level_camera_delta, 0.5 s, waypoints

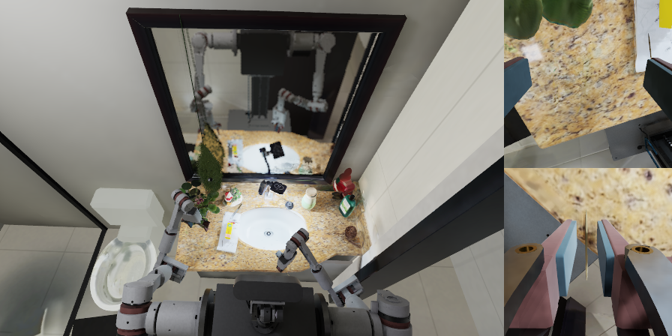R 159 1371 359, -1 100 0, 75 0 67, 15. L -251 1274 521, 13 99 -4, 95 -14 -29, 77. Camera 1395, 0 82 57, 100 -1 0

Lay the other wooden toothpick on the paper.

R500507500500500500499 L500500500500500500501
